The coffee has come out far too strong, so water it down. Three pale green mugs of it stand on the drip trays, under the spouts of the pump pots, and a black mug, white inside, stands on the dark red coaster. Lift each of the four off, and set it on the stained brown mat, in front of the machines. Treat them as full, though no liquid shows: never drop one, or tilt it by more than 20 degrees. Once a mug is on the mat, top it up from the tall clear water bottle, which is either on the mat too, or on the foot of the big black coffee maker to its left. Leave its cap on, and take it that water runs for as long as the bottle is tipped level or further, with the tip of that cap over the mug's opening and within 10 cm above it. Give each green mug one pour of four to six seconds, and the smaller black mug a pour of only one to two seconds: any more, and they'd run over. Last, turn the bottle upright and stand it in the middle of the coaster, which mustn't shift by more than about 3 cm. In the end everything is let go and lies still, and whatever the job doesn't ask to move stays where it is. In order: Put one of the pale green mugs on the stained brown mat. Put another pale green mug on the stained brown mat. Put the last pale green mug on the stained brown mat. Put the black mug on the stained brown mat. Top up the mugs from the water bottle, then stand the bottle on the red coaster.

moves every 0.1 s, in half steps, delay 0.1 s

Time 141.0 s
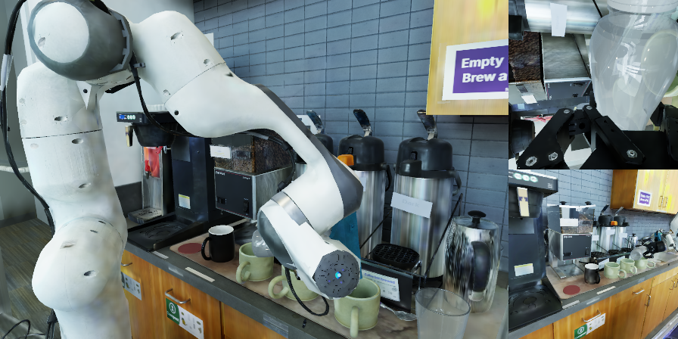C511 R521582443492525596502597475058e444478380

R522514489520498559490
R522512491520498557490
R522508491514498541490
R522506493511500526490
R522502493507500516490
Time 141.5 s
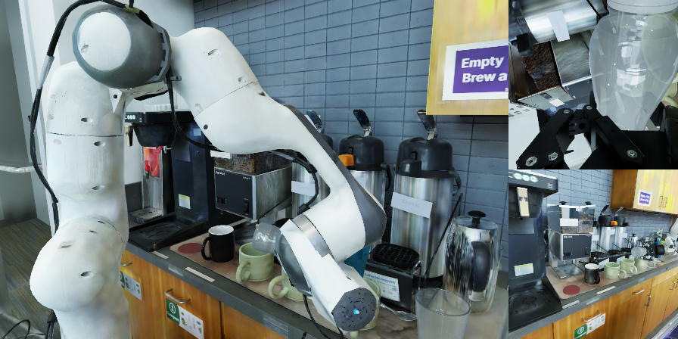C511 R522584442486513598474595483058e456482382

R520498493507502512490
R520494493508502510490
R518496493506502508490
R518500493506502506490
R514502497
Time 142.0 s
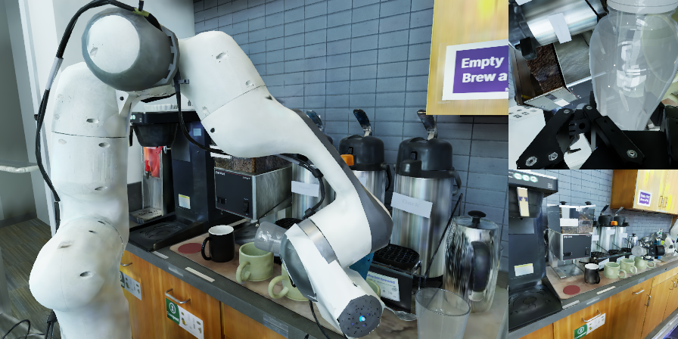C511 R523584441485511598470594485058e458483382

R508502500
R504502502
hold
R500496502
R500496502
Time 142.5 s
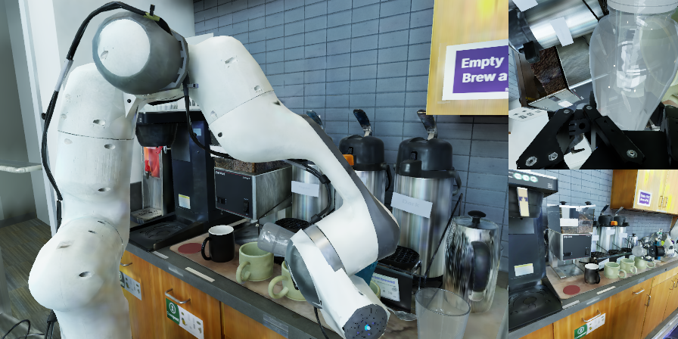C511 R525585441486509599468594487058e461484382

R498496502
R498496502
R496496502
R496496502
R496496502
R496496502
R496498502
R496498502
R496500502
R496502502
R496502502
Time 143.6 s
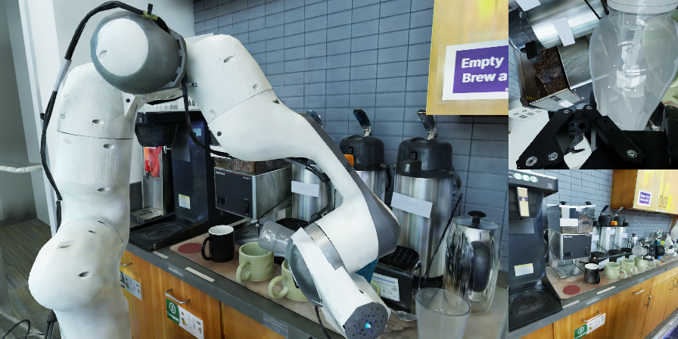C511 R525584441486509599468594487058e461484382

R496504502
R498502502
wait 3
R502502500498500498490
R500502500496500496490
R500504500496500494490
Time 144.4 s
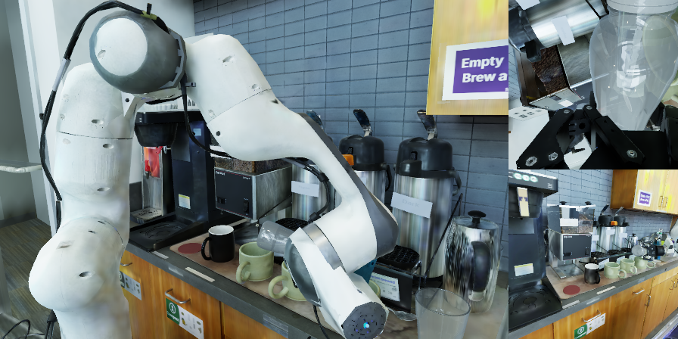C511 R524584441486509599468594487058e460483382

R500502500496500492490
R498502500496500492490
R498502500496500490490
R496504500498498490490
R496504500498498490490
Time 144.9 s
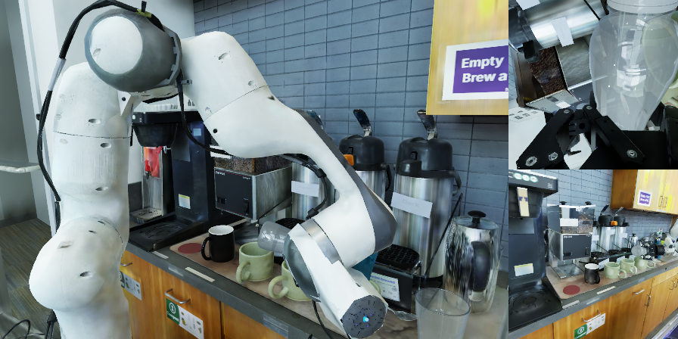C511 R525584441486511598471595485058e459483382

R496504498496498490490
R496506498496498490490
R496504498496498490490
R494504498496498490490
R494504498496498490490
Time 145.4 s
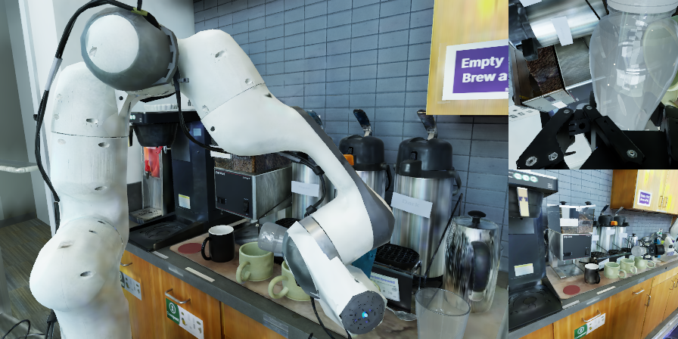C511 R525583442487513598475596485058e458482382

R494504498496498490490
R490504502493496476490
R486502505490496462490
R476500511490492452490
R465496517490490446490
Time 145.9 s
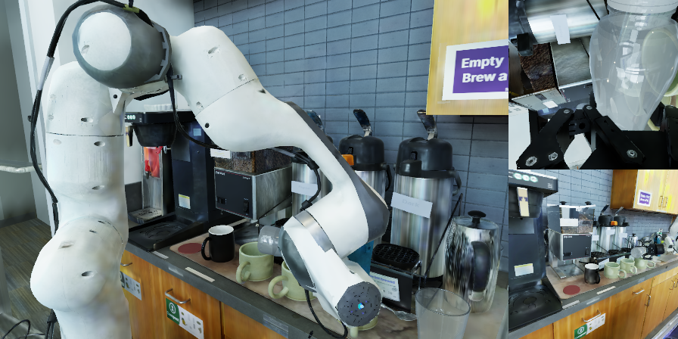C511 R525584442489517598487597481058e454481382

R453494526494486446490
R443494532498482446490
R432494541504478448490
R426496549508474452490
R424496553510474458490
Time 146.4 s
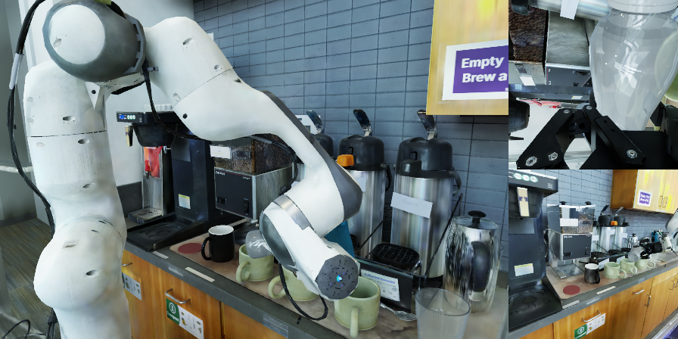C511 R516582449485522596521596481058e445479381

R426498557512476462490
R428496557511478464490
R429494559511480466490
R429492559509482468490
R431490559509484468490
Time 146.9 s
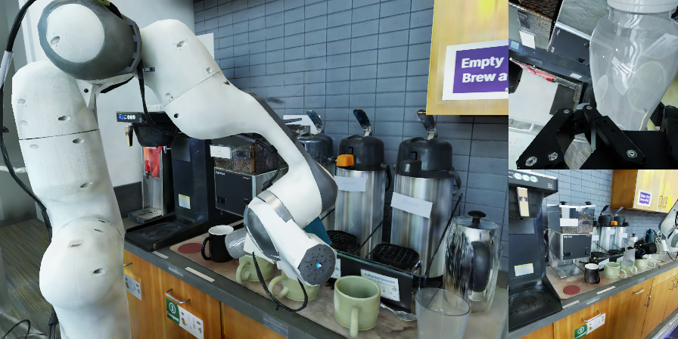C511 R501582460475520595544589493058e440478382

R429490559507484470490
R429488559507484470490
R429488559507486470490
R431488559507486470490
R431490559507486470490
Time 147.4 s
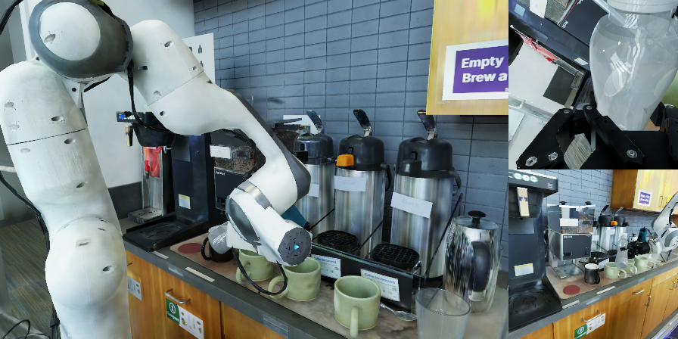C511 R487580472468521592560580502058e434477382

R431490559507486470490
R431490561507486472490
R431490561507486472490
R433492563507486472490
R435494563507486470490
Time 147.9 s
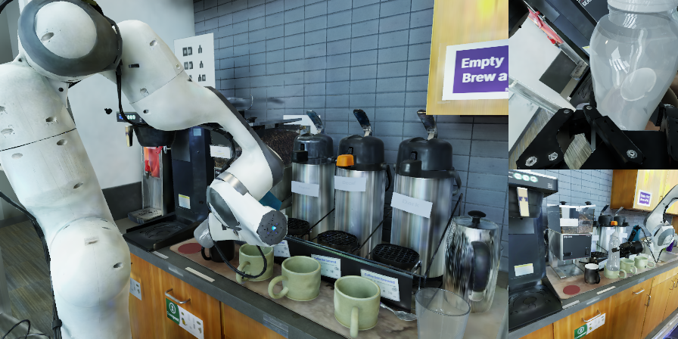C511 R473579484462524590572569512058e427477382

R437496565507486470490
R437500567507486470490
R439504570507486468490
R443506574507486468490
R447508580507488466490
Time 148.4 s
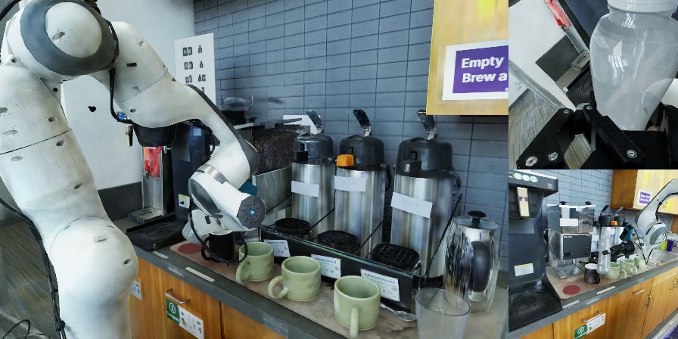C511 R460579495459528587581554521058e423477382

R452510584507488466490
R454518588507486466490
R458524592507486466490
R464532593507486468490
R470538593507488470490
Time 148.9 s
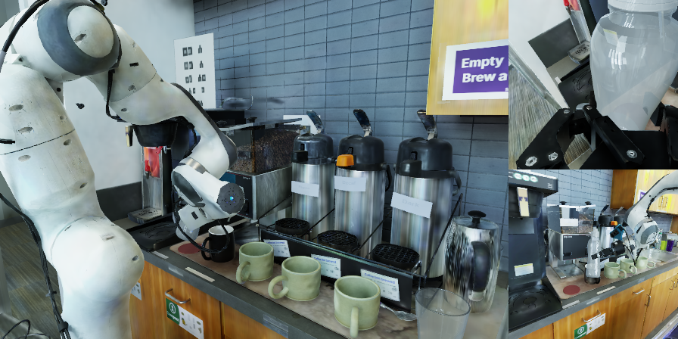C511 R448581507459535585589534529058e422477385

R476542587507488472490
R483542583507490474490
R487540578507492478490
R491538574505492480490
R493536568505494482490
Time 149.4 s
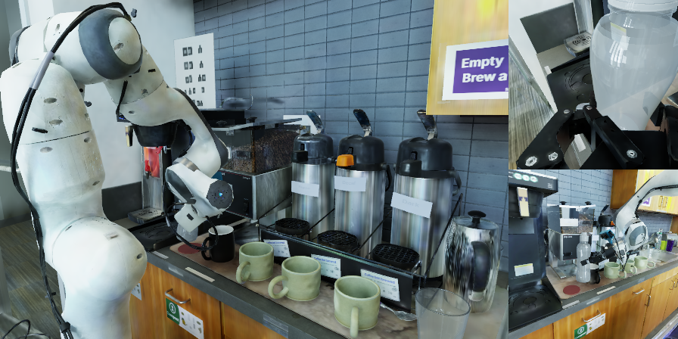C511 R443586518461539583592517536058e427477393

R493534566505494484490
R498526552504496490490
R498526548504496490490
R500524546504498490490
R500520542502498492490
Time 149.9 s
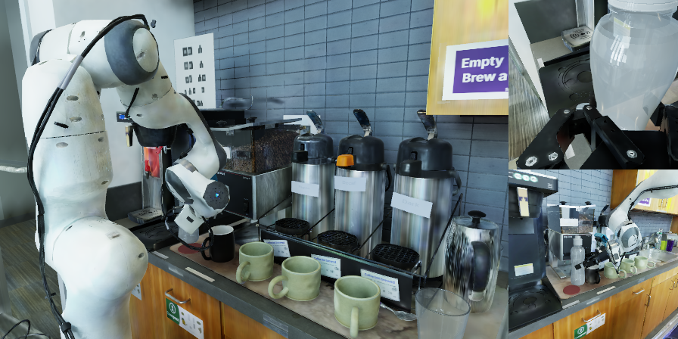C511 R441591524462541583592507539058e432479399

R498518540502498494490
R498518540502498494490
R500518538504498494490
R500520538504498492490
R500522538504498492490
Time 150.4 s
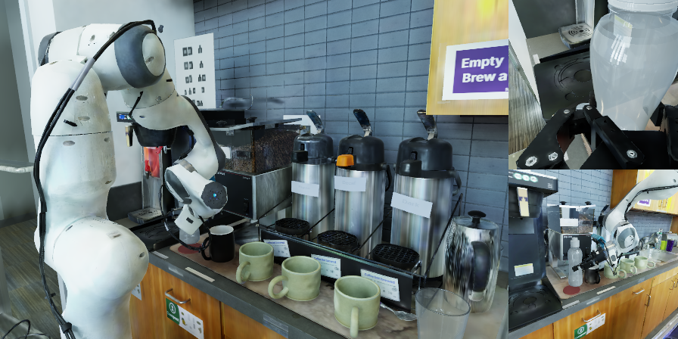C511 R440592527463542583592503540058e433479402

R500518536502498494490
R501514532
R503512528
R503510526
R503508524
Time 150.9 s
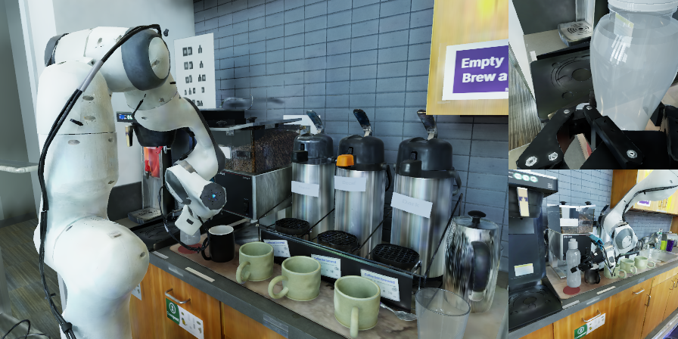C511 R440594529463543583591501540058e435480404

R503508520
R501508514
R502506508
hold
hold
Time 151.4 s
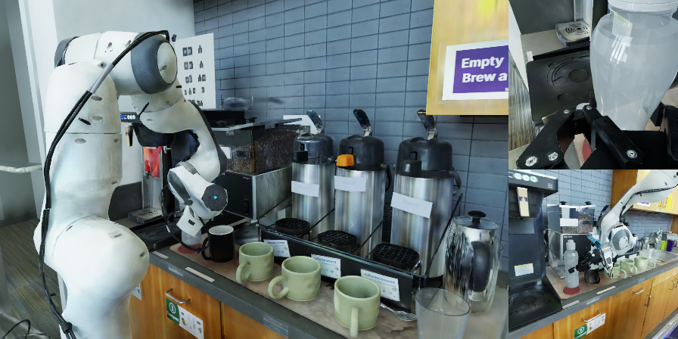C511 R440595532463542583591500541058e437481407

R500494498
R500494496
R500494496
R500496496
R500496496
R500496496
R500496496
R498496496
R498496496
R498498496
R498500494
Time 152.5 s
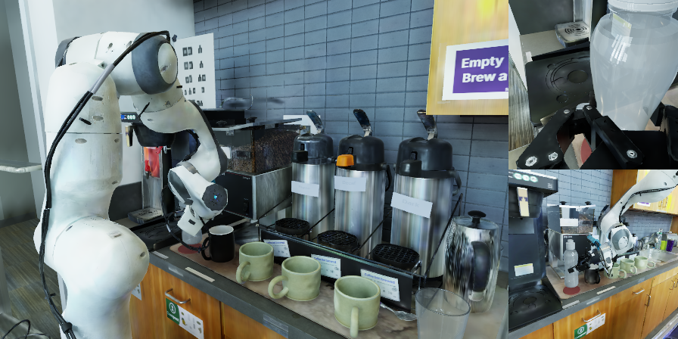C511 R440595532463542583591500541058e437481407

R498502494
R498502496
hold
hold
hold
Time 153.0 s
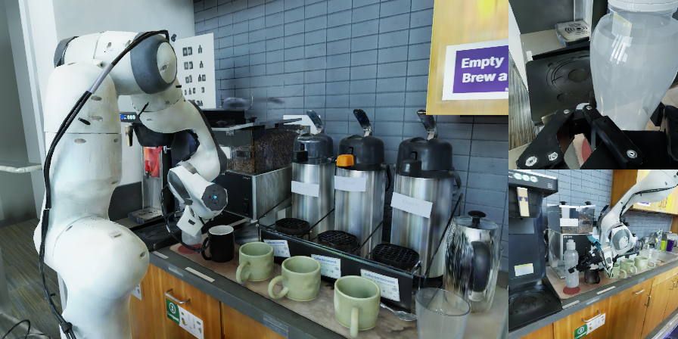C511 R440595531463543583591500541058e437481407

hold
R498504500
R498508500
R498514500
R500516502
R500520502
R502522504
R502526506
R502528508
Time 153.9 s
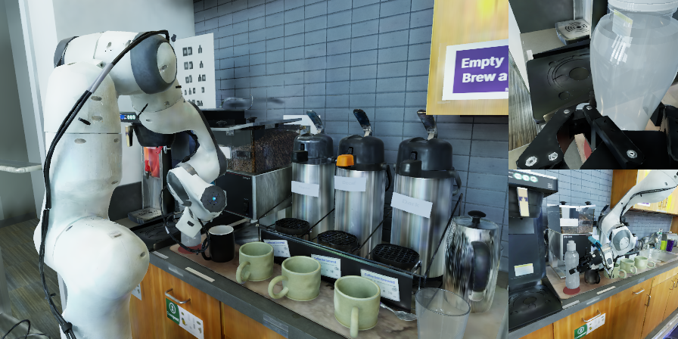C511 R440596530464543583592501540058e437481407

R502530508
R502530508
R502530510
R504530510
R503524512
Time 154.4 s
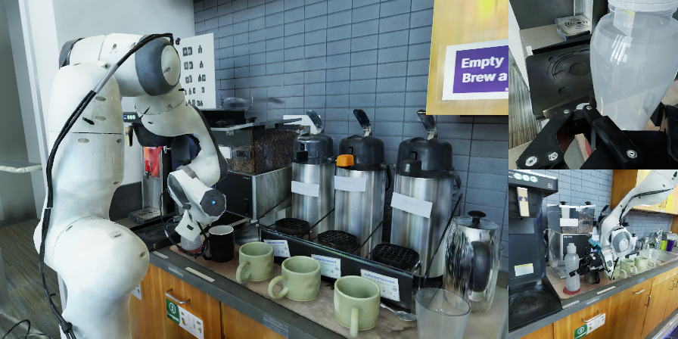C511 R440599530464544582592501540058e438482408

R503518512
R505514514
R505514514
R505514514
R505514514
R505514514
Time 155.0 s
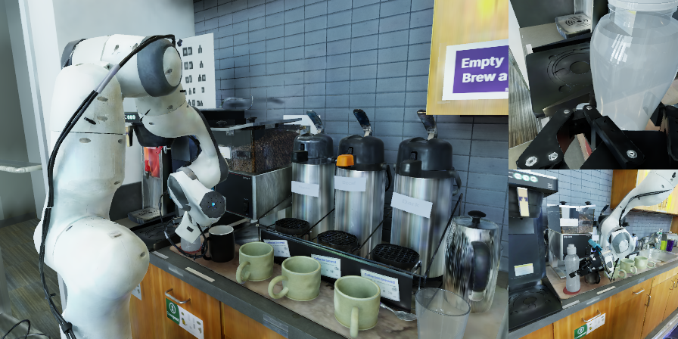C511 R439600530464543582592501540058e439482409

R505514512
R500500500
hold
hold
hold
R500500500500500500522
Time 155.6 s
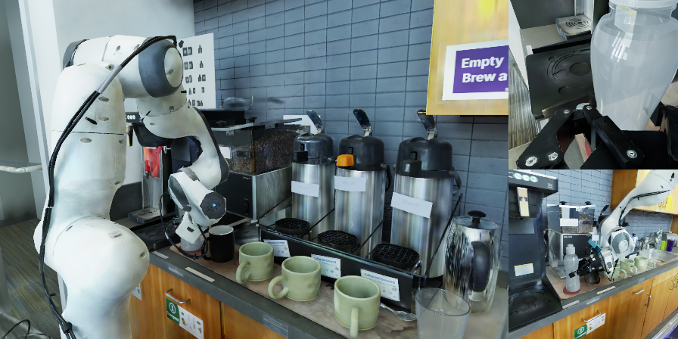C511 R439600530463543583591500540058e439482409

R500500500500500500522
R500500500500500500522
R500500500500500500515
R500500500500500500507
hold
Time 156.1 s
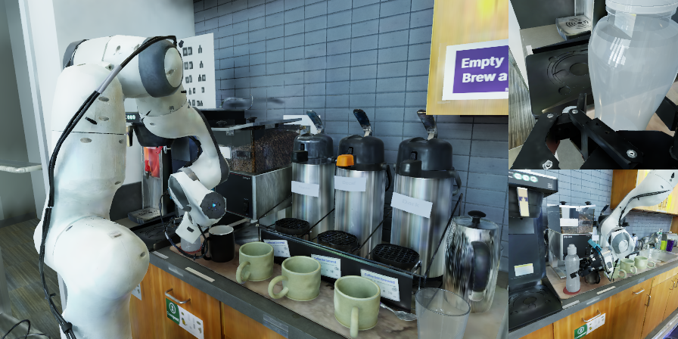C511 R439600530463543583591500540080e439482409

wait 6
R507492486
R513484473
R518474457
R520466441
R517460435
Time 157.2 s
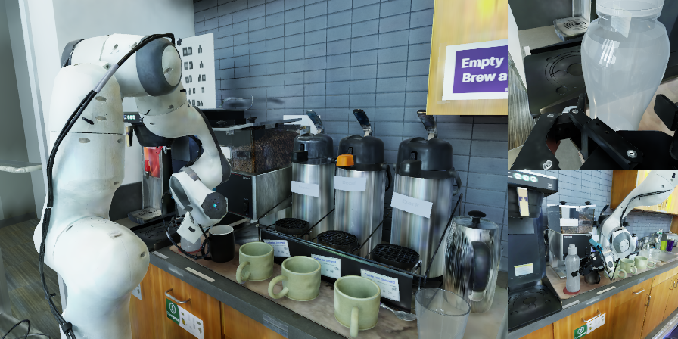C511 R441599529464542584592500540080e438482408

R515456433
R513458436
R510460440
R508466446496498504500
R508470450494498504500
